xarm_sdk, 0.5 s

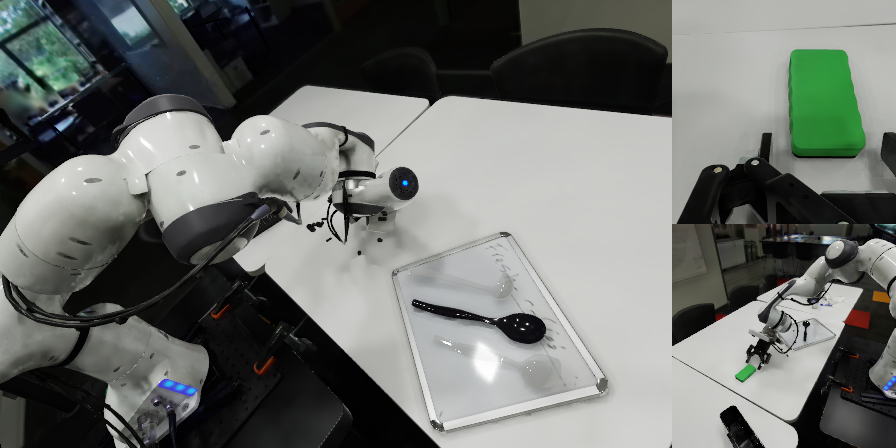R 617 84 20, 12 78 -61, 99 -14 0, 83. Camera 222 -619 684, 30 71 -64, 66 -64 -40
arm.set_servo_cartesian([617.0, 84.4, 19.9, 179.6, -52.2, 82.1])
arm.set_gripper_position(804)

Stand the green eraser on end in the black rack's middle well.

arm.set_gripper_position(272)
